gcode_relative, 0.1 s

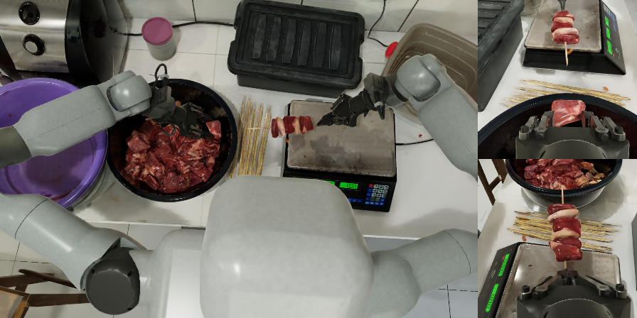R 444 -204 167, -8 57 -82, 99 12 -1, 3. L 411 97 159, 5 -66 -75, -100 -8 0, 41. Camera 11 4 1141, 31 2 -95, 6 -100 0

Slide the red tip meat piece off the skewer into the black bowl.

T1 G91 G1 X-1.6 Y-20.2 Z-3.2 A0.1 B0.2 C-0.9 S0.0
T2 G91 G1 X-1.8 Y14.4 Z-8.9 A0.6 B0.5 C-0.5 S30.9
